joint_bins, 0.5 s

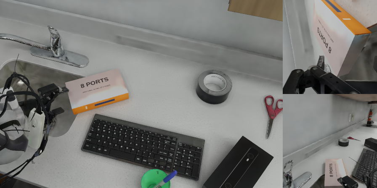R joints 17 13 17 -142 -106 123 63, 526 153 37, 79 -41 -45, -39 22 -89, 81. Camera 76 -250 808, 57 17 -80, 28 -96 0

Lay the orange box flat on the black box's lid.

128 128 128 128 127 128 129 252
